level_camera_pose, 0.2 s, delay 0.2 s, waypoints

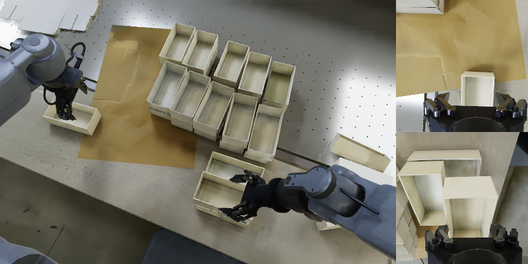R 70 809 206, -57 79 21, -34 0 -94, 77. L -358 854 491, -2 99 14, -27 13 -95, 89. Camera 967, 0 90 43, 100 0 0
R517702301443579521466500406077 L411714373498599514473513405089

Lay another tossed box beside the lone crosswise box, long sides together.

R517703301443579521465499406073 L402719374490599506470503405089
